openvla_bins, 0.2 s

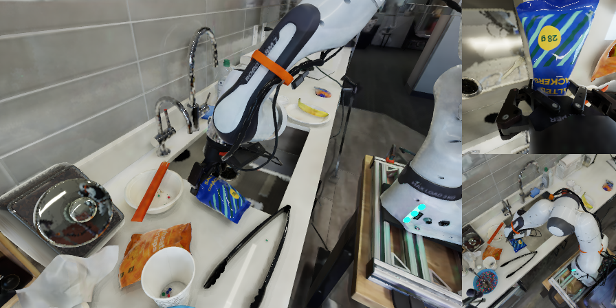R -82 101 656, -34 84 42, -50 21 -84, 88. Camera 677, 6 -80 -60

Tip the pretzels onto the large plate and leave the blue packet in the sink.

128 128 128 128 128 128 255
